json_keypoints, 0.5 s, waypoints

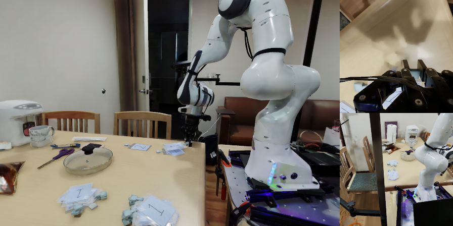R 295 -296 27, 12 16 -98, -80 60 0, 22. Camera 257 609 417, 16 -96 -23, -99 -16 1
{"arm": {"points": [280.2, -315.5, 145.0, 311.4, -308.7, 27.5, 278.1, -283.8, 27.4]}}

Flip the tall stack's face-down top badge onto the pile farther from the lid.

{"arm": {"points": [281.3, -315.2, 145.0, 304.0, -300.5, 27.7, 287.8, -288.6, 27.7]}}
